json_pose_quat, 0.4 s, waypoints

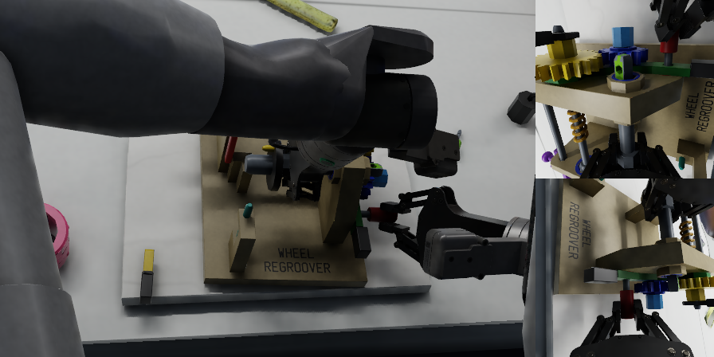R 407 -120 77, 57 61 -55, 71 -4 70, 15. L 450 -5 112, 42 -2 -91, -91 5 -42, 24. Camera 2 203 750, 55 -23 -81, -12 -97 19
{"right": {"position": [0.407, -0.120, 0.077], "rotation": [0.044, 0.543, 0.693, 0.473], "gripper": 0.015}, "left": {"position": [0.450, -0.005, 0.112], "rotation": [0.149, -0.673, 0.708, -0.153], "gripper": 0.024}}

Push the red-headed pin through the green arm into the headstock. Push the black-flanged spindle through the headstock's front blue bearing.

{"right": {"gripper": 0.000}, "left": {"position": [0.449, -0.013, 0.111], "rotation": [0.148, -0.673, 0.709, -0.153], "gripper": 0.000}}
